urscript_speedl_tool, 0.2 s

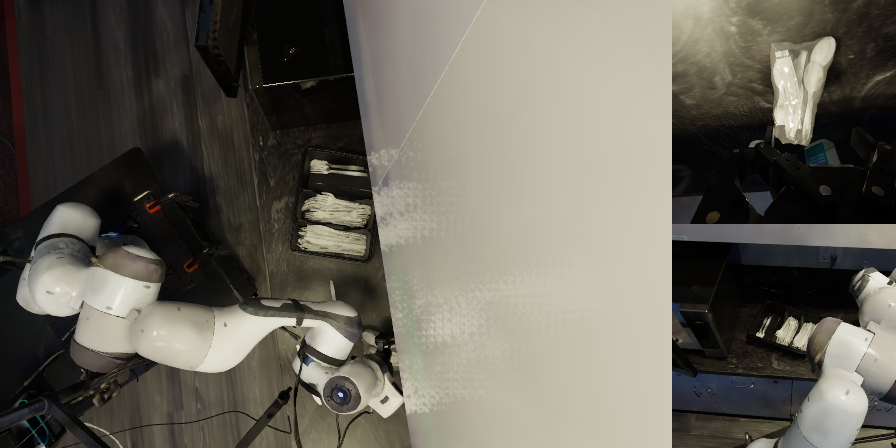R 136 1183 -235, 37 93 -1, 2 0 100, 87. Camera 1341, 0 100 9, 100 0 0

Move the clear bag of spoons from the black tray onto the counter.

speedl(in_tool([0.000, 0.000, 0.000, 0.00, 0.00, 0.00]), a=5)
rq_move(0)
